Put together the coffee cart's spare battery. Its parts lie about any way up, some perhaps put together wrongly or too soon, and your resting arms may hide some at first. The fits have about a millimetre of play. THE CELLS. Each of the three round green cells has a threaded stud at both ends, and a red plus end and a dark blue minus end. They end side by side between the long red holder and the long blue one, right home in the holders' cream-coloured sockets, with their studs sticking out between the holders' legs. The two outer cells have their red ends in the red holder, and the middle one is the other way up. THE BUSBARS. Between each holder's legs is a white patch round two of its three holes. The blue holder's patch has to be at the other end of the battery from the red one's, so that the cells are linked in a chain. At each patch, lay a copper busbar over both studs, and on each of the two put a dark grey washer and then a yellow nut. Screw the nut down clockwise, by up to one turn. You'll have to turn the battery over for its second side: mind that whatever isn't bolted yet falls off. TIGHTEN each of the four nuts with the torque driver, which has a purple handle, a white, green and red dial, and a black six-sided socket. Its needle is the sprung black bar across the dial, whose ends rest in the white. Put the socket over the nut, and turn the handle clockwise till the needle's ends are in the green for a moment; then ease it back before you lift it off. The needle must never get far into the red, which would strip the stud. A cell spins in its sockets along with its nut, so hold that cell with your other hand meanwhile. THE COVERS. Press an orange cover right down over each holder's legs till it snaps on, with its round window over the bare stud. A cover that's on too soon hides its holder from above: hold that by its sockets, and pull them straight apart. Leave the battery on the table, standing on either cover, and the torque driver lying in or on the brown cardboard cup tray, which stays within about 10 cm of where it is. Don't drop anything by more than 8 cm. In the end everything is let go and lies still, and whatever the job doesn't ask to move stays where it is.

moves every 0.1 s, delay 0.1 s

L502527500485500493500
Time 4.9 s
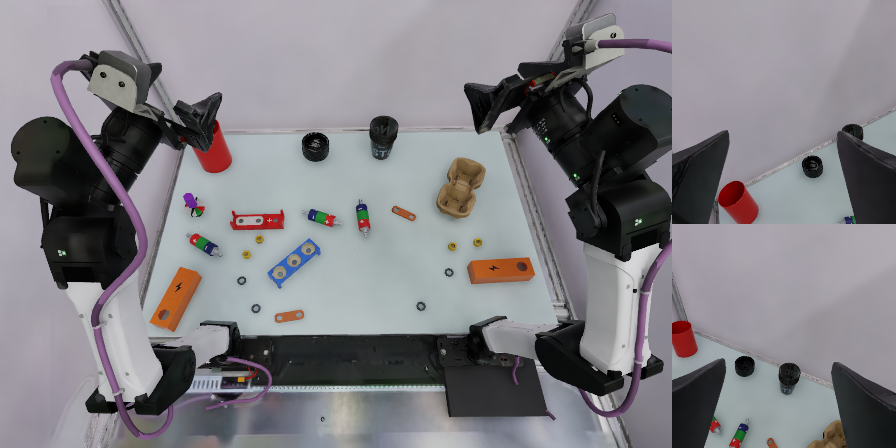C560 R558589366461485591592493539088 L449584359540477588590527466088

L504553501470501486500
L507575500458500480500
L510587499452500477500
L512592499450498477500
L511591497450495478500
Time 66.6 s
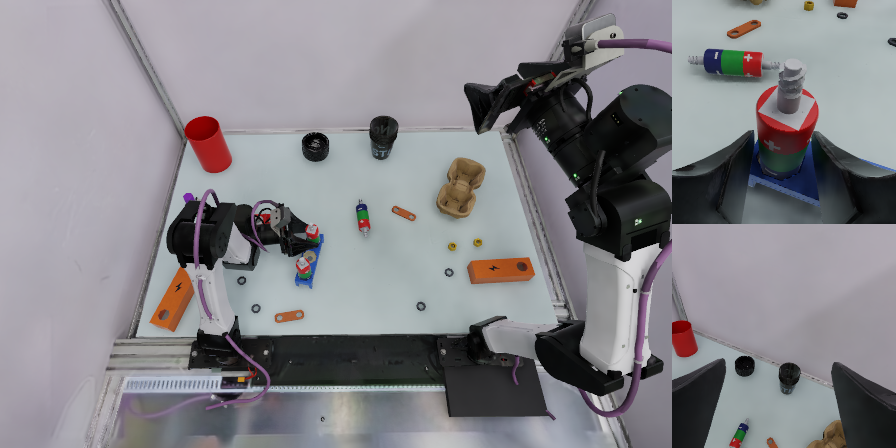C560 R558589366461485591592493539088 L485725373599506515515496401046

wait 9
R497522505491502500500 L500496500499500500500
R494544510483504501500 L500493499498500500500
R486569516474503500494 L500488499496500501500
R482585519469502500494 L500486498495500501500
R480589519467502499492 L500481498496500501500
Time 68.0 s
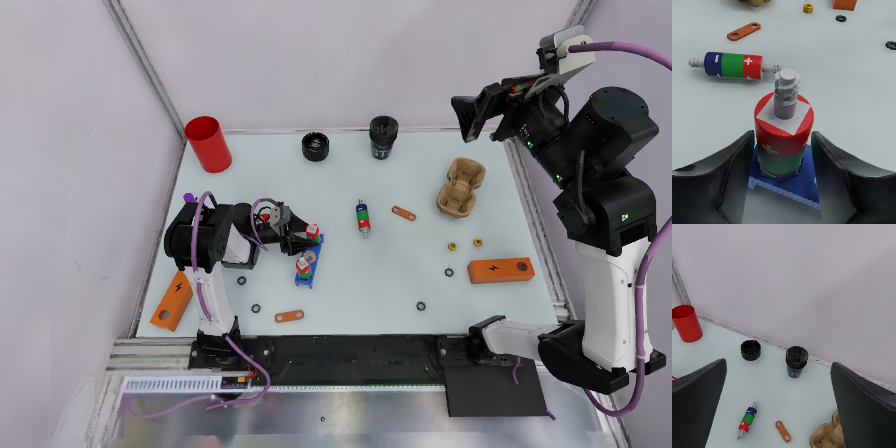C560 R554601369460498592592497540085 L485723373599506515515494401046

R478588517467502500495 L500479499497500500500
R477586517468501500493 L500480498493500501500
R476588518467501499500 L500481497490500501500
R476589519467502499494 L491496464479505512511
R474588517467501499500 L482511432471510522511
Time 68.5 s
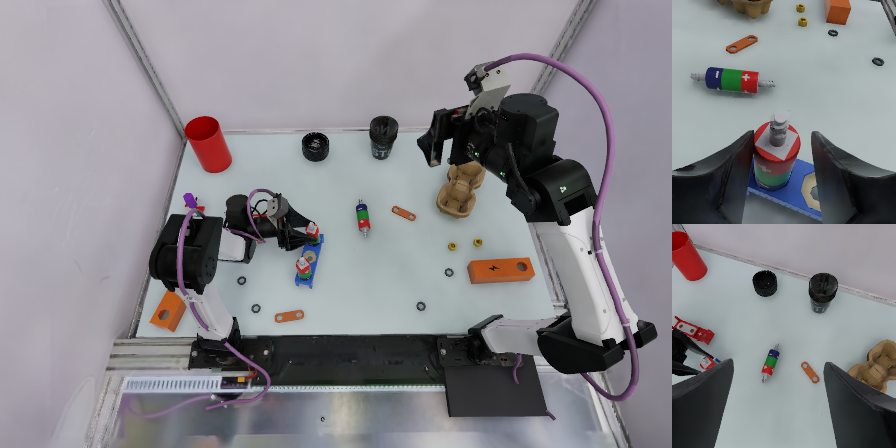C560 R546632376461534585592509538075 L484714372599508515515490402047

R474588515467501499494 L462488464485510536515
R474587514467500499500 L443464500500511548508
R474587512467500499493 L423468524505511561510
R473588510466499499500 L405470541510513572506
R474588508466500499494 L390488542508516581507
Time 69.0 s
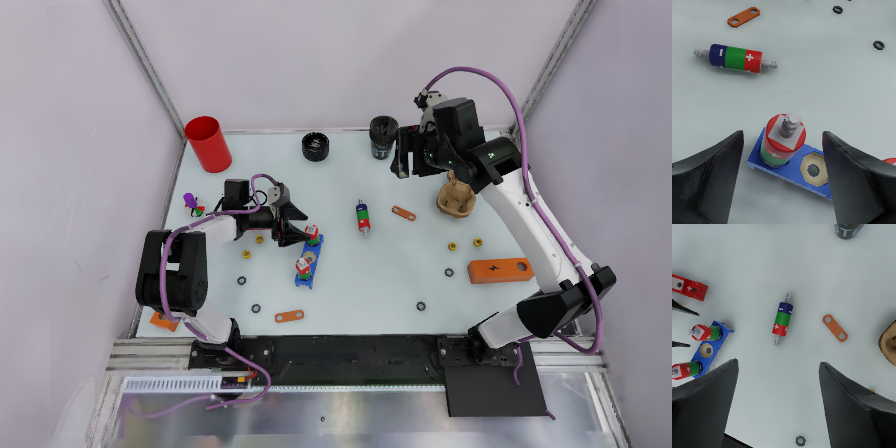C560 R536664385464566566593519531066 L479710376595527516519488403066

R475587507465500499500 L379512537503517589500
R476586505465500499494 L377535526496518590500
R477581504465500499500 L382551517491517587500
R477574504466501499493 L404561500486516571500
R478570504466501499500 L432565485483512551500
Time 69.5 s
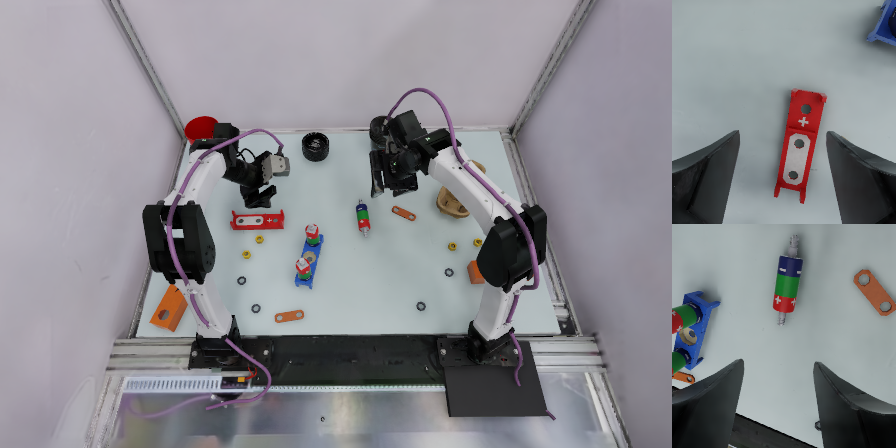C560 R528697390469588536594524523058 L453709398556580522518515403070

R480565504468502499494 L459550484486510532500
R483562504470502498500 L477538490490508520500
R487548505477502499500 L490525491492506512500
R490535508484502500500 L498518491494505507500
R497515501490502500500 L502514492495505504500
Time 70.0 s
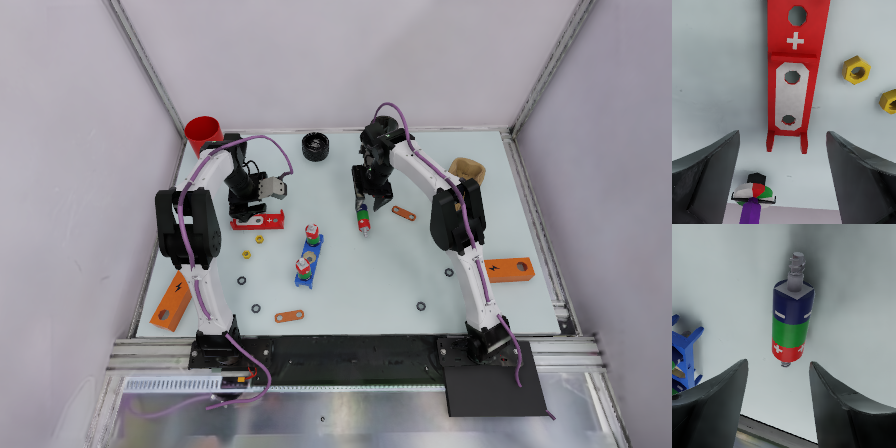C560 R518728398472596503595527514051 L434726395518598506507505400070

R501501496493502500500 L504512493495505502500
R504495492494502500500 L505511493495505501500
R504494493495502500500 L505511493495504501500
R504495493495502500500 L505510493496504500500
R504496493495502500500 L503507494497502500500
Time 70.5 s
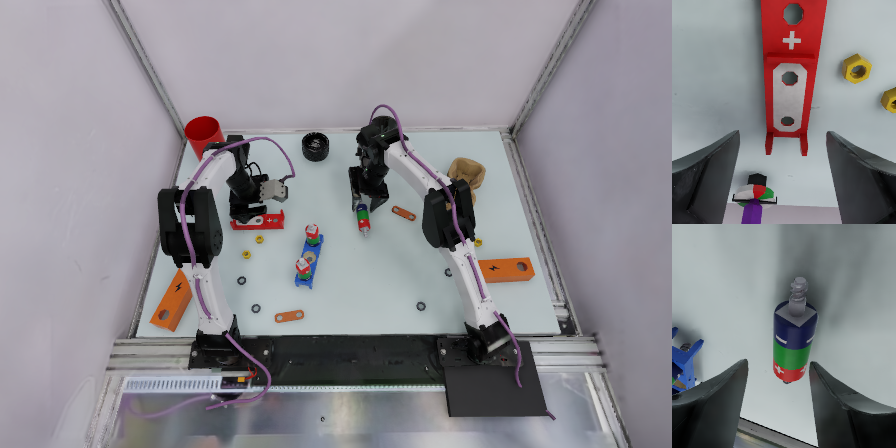C560 R516731399472596500595528513051 L434728395516599504504503400070

R504497494496502500500 L501504495
R503499496497501500500 L500501497
R502500497 L500501498
hold
hold
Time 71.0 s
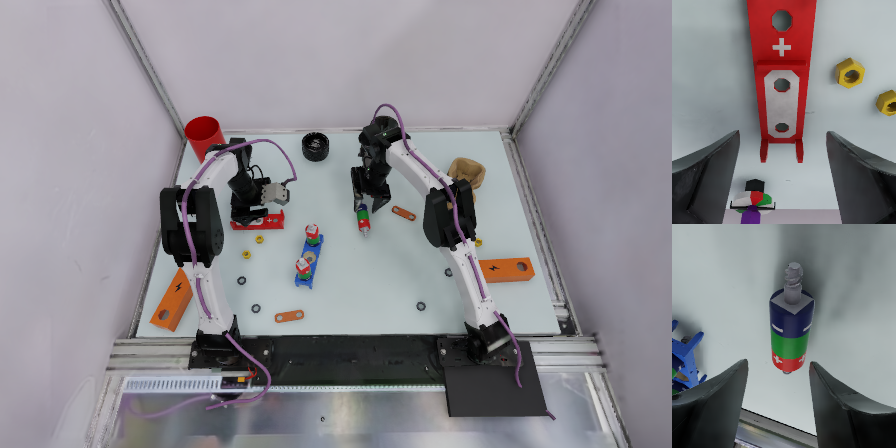C560 R518730397472596497595528510051 L435729394515599502502501400070

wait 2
R497509504502500501500
R496515506503501502500
R496520506503501502500
R496520506503501501500
R496515505503501501500
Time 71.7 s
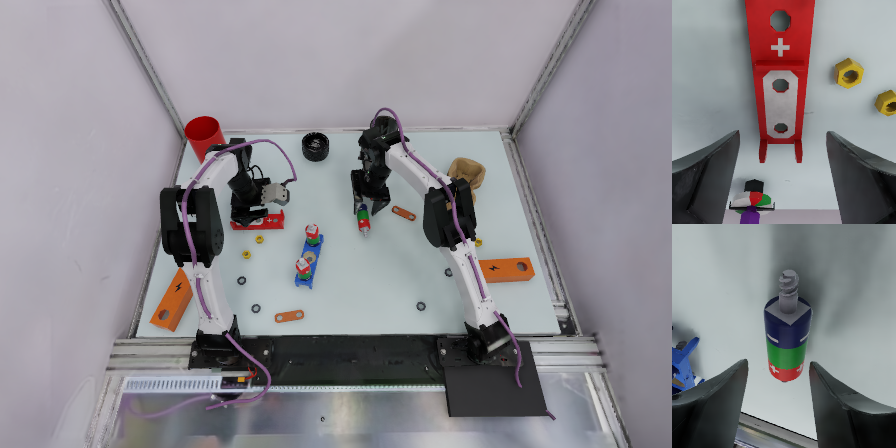C560 R518733397472596496595528509051 L435730393515599501502501400070

R497512504
R500514500500500500500
R501513498
R500511498500500500500
R501514496499500499500
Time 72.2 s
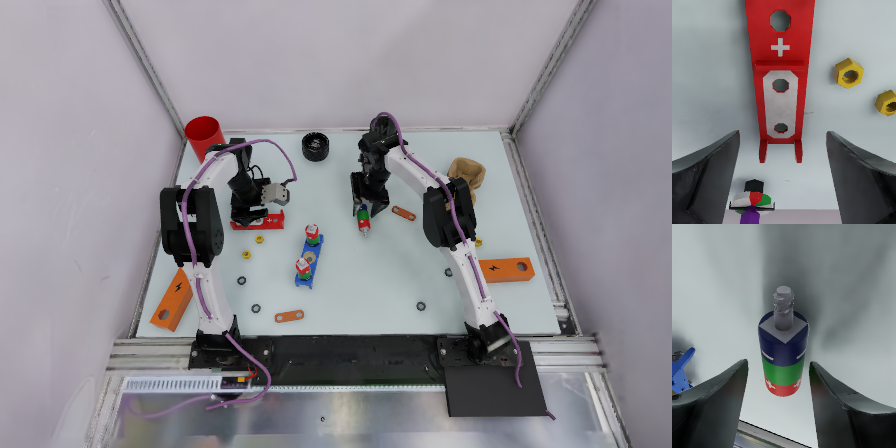C560 R517737398471596498595529509051 L435730393515599501502501400070

R501512496
R500509498
R500507499
R500507499
R500507499
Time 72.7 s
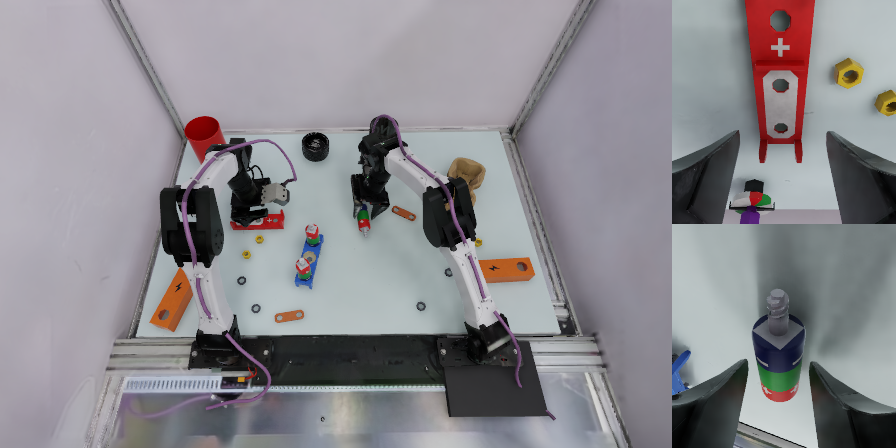C560 R517738397472596497595529508051 L435730393515599501502501400070

R500507499
R500506499
R500505499
R500503499
hold
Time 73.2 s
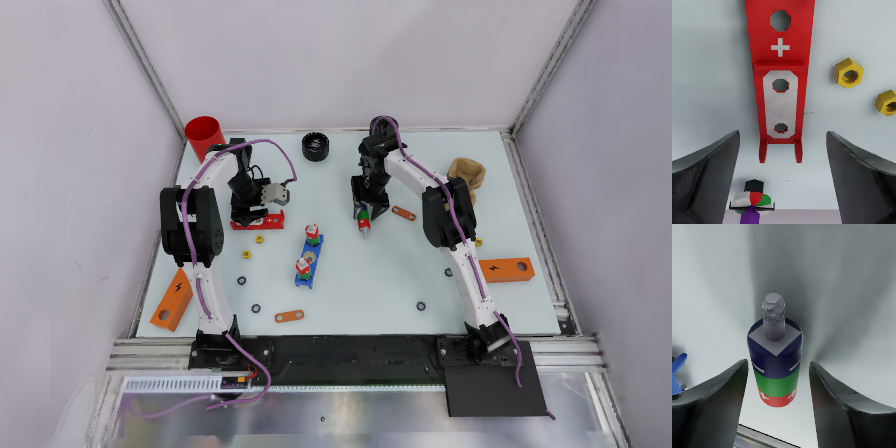C560 R518739397472596497596528508051 L435730393515599501502501400070

hold
hold
hold
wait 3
R500499500500500500471
R500498500500500500471
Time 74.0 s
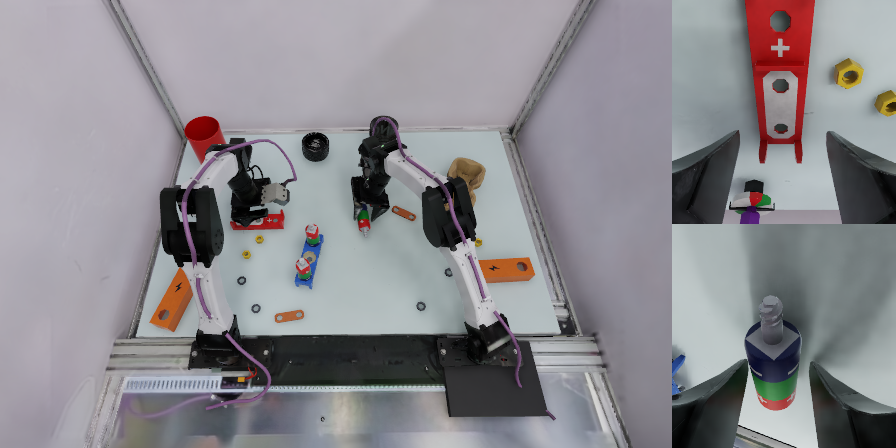C560 R518740397472596497596528508047 L435730393516599501502501400070

R500498500500500500480
R500499500500499500488
R500499500500500500488
R500499500500499500488
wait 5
R500499502
R500499502
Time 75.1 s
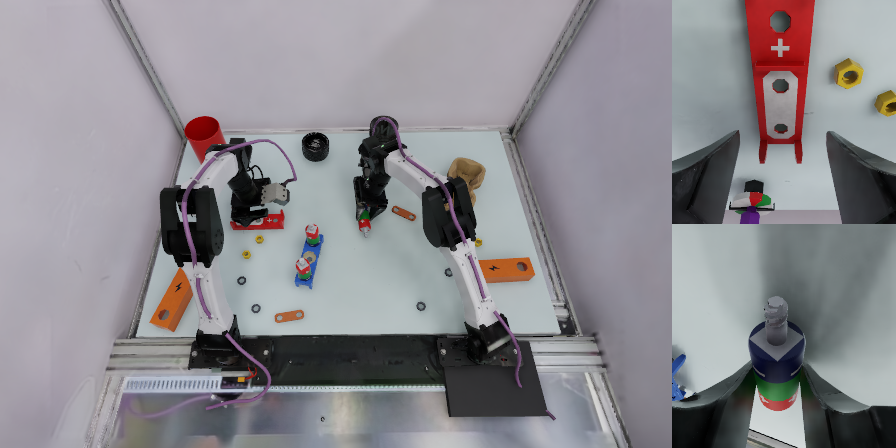C560 R518740397472596497595529508035 L435730393516599501502501400070

hold
hold
hold
hold
hold
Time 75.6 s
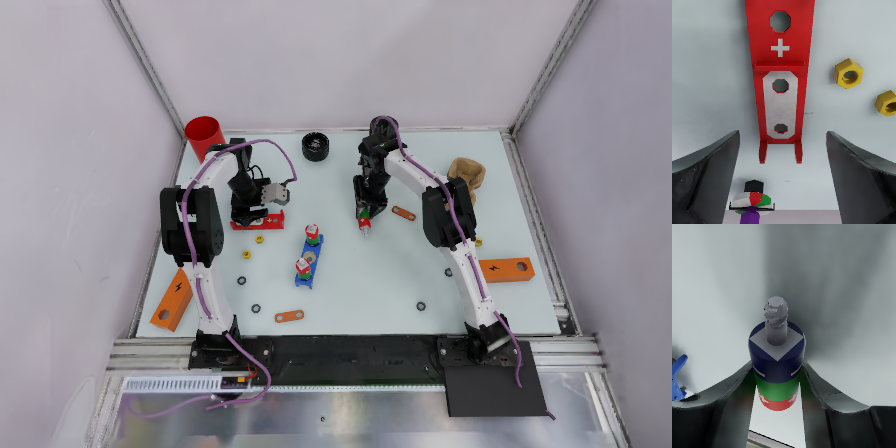C560 R517740398471596497595529509035 L435730393516599501502501400070

hold
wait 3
R500495498499501500490
R501490496
R501486495498501499490
R502482495
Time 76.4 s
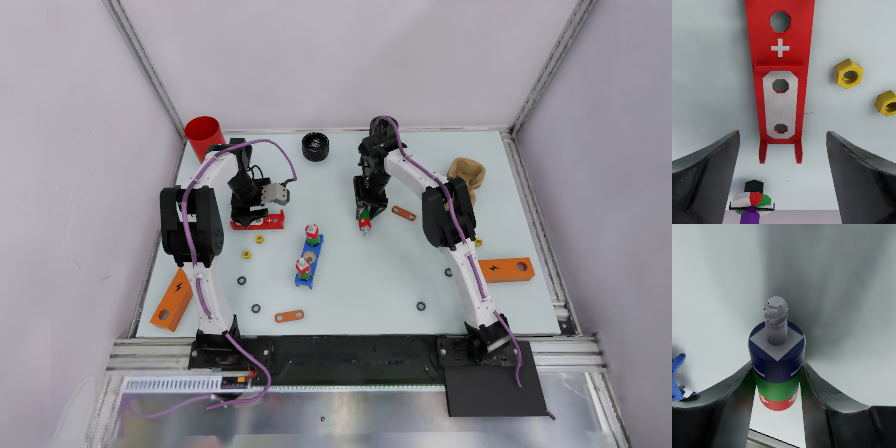C560 R518740397472596496596528509035 L435730393516599501502501400070

R501476497
R501476497
R496472502503499503490
R491470507507498506490
R484454502513494510490
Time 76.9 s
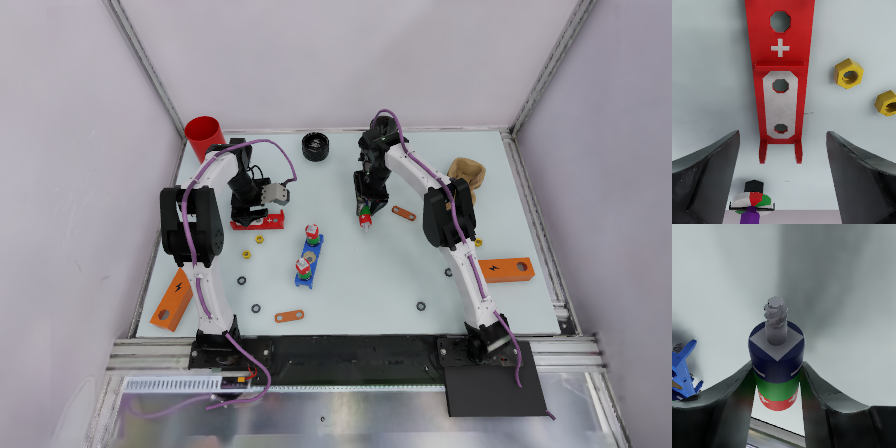C560 R518734397472596496596528509035 L435730393516599501502501400070

R478436496518490515490
R468411490528485522490
R457392488537481528490
R452387483542477532490
R450392479543475533490
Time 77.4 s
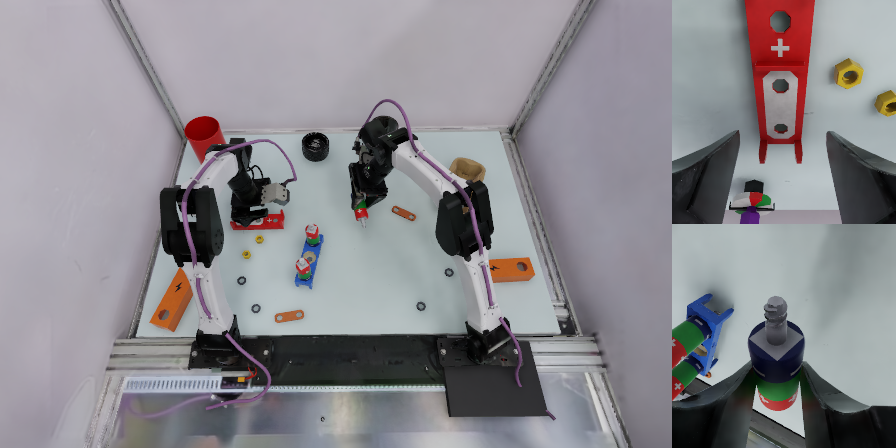C560 R513719394461592506590536523035 L435730393516599501502501400070

R450400477544474533490
R450404476546473534490
R449406474549472536490
R449403470553472538490
R450407466558472541490
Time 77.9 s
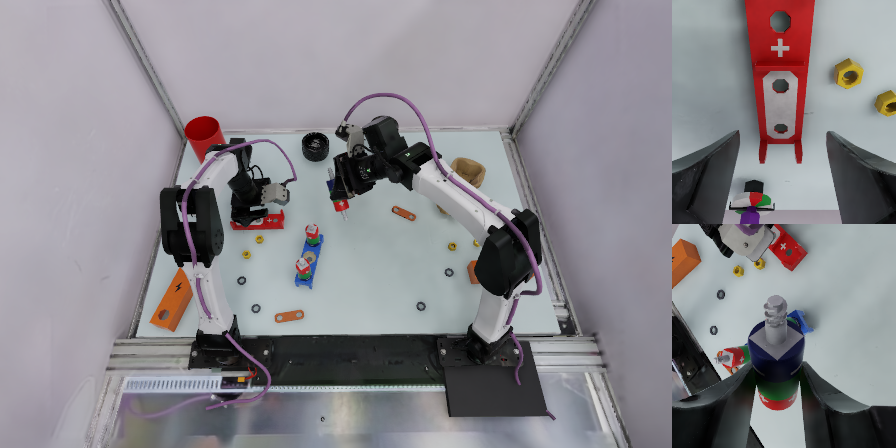C560 R496684381424560526558543569035 L435730393516599501502501400070

R452412463562472543490
R457438460561474543490
R462459457559475543490
R471504463545481534490
R479540466533485526490
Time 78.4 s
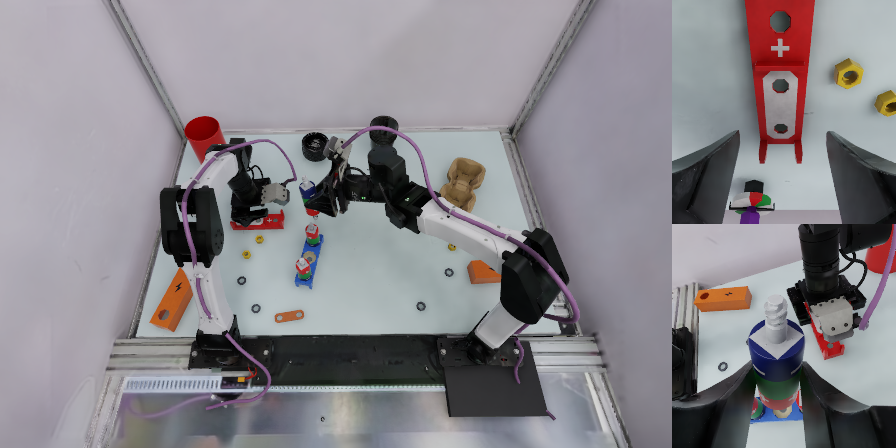C560 R481673369403516520522515596035 L435730393516599501502501400070

R486564474523489518490
R492582484514493511490
R498567491509496508490
R500533496509498509490
R499506497511499511490
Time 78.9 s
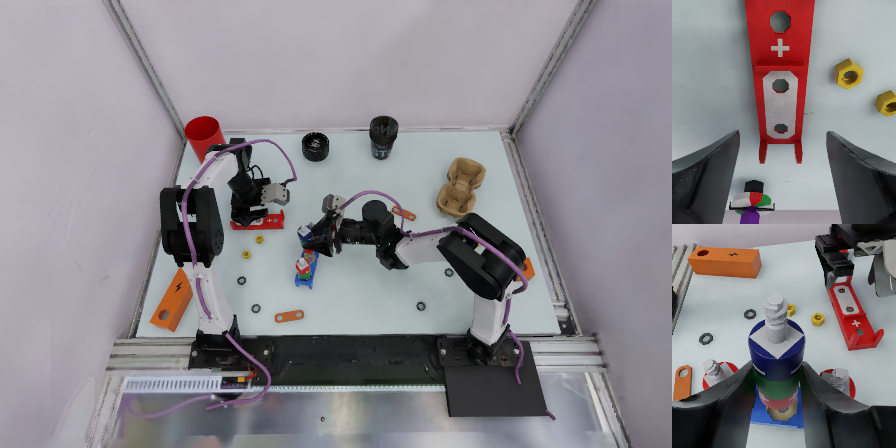C560 R478709361401510510511508599035 L435730393516599501502501400070

R500503496509499509490
R502503495506499506490
R502501494505499505490
R502492494505499505490
R502487495506499506490
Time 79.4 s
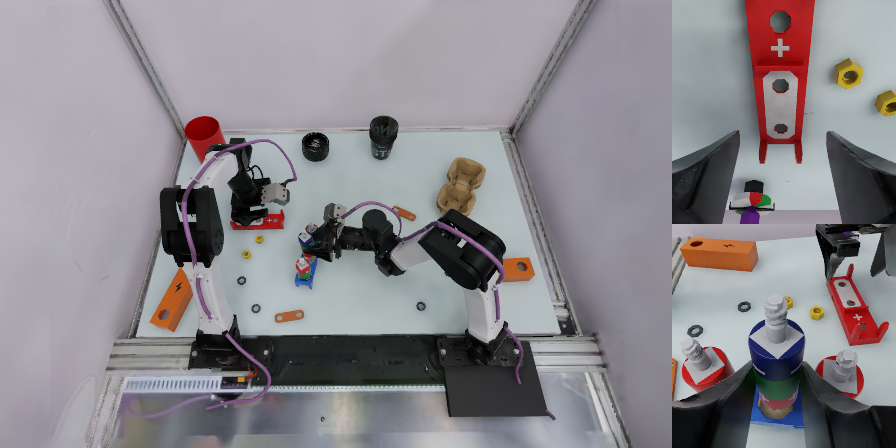C560 R477715362401507510510505599035 L435730393516599501502501400070

R502489494505499505490
R502490494504499505490
R501490495504499504490
R500489497504499504490
R499490498503500503490
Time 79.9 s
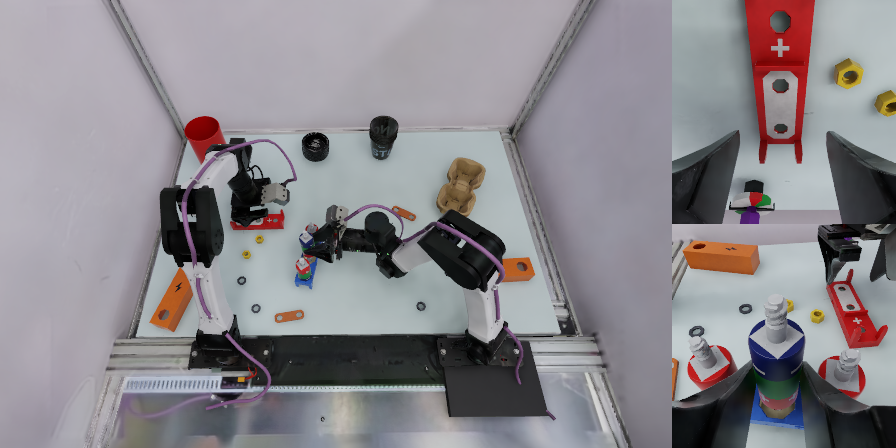C560 R478714361401504510510503599036 L435730393516599501502501400070

R500492499502500502490
R500495500
R500496501
R500496501
R500496501
R500496501
R500497501
R500497501
R500497500
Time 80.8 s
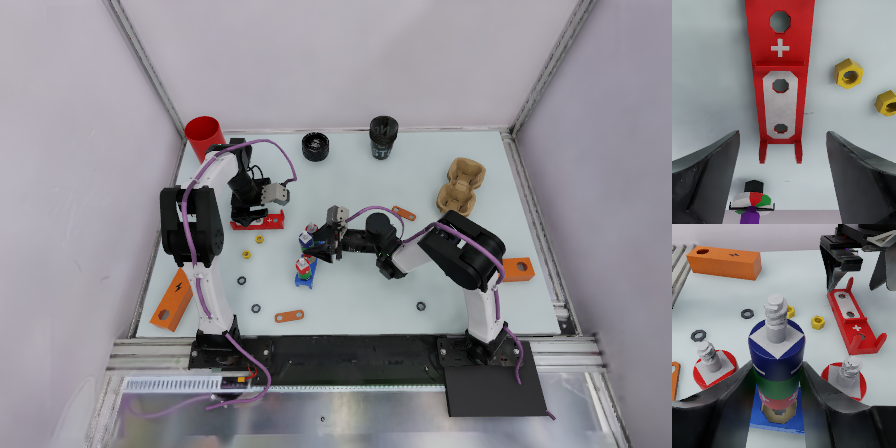C560 R477712360400502509509501600036 L435730393516599501502501400070

R500498500
hold
hold
R500503500
R500503500
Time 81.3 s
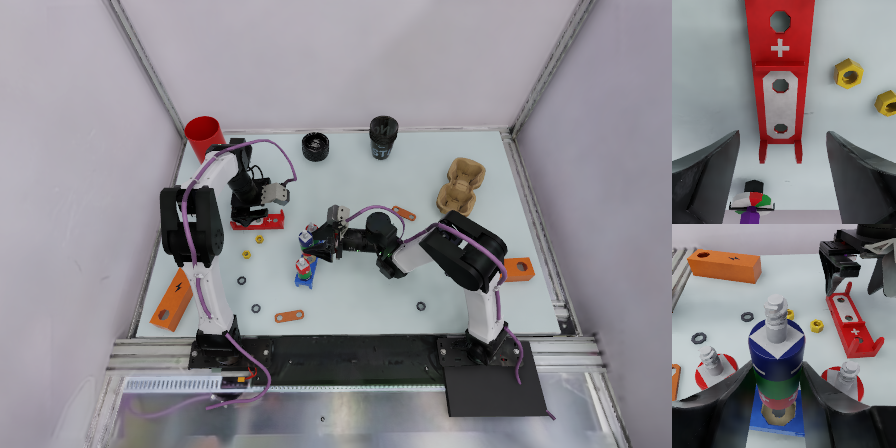C560 R477711360400501509509501600036 L435730393516599501502501400070

R500503500
R500503500
R500506501500500500490
R500509501
R500509501
R500512501
R500515501
R500518501
R501521501
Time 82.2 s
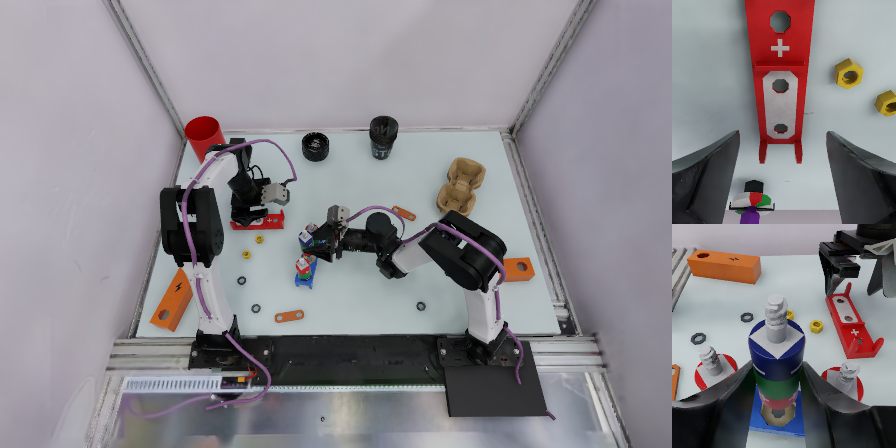C560 R477711360400501509509500600036 L435730393516599501502501400071

R501518500
R501514500
R501512500
R501512500
R501512500
